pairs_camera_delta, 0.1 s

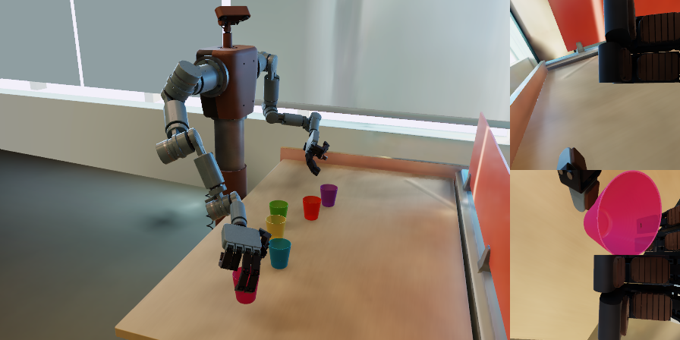R -24 311 1297, -14 91 38, 29 -33 90, 65, tips -68 -65 113, -90 -144 119, -65 -153 116, -14 -82 62, 6 -92 53. L 361 -49 2338, 88 45 13, -9 44 -89, 146, tips -81 47 121, -118 210 87, -92 222 82, -12 83 61, 8 92 53. Base. Head -31 54. Camera 842, 0 -94 -34

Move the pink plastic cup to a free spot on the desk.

R: position x=-1 y=+1 z=-3 rotation rx=-0.5 ry=+0.3 rz=-0.1 grip=-29 thumb thumb_x=-1 thumb_y=+0 thumb_z=+0 index index_x=+0 index_y=-1 index_z=+0 middle middle_x=+0 middle_y=-1 middle_z=+0 ring ring_x=+0 ring_y=+0 ring_z=+0 little little_x=+0 little_y=+0 little_z=+0 | L: position x=+0 y=+0 z=+0 rotation rx=+0.0 ry=-0.1 rz=+0.0 grip=-1 thumb thumb_x=+1 thumb_y=+0 thumb_z=+0 index index_x=+0 index_y=+0 index_z=+0 middle middle_x=+0 middle_y=+0 middle_z=+0 | base forward=+0 left=+0 turn_left=+0.0 | head pan=+0.1 tilt=-0.1
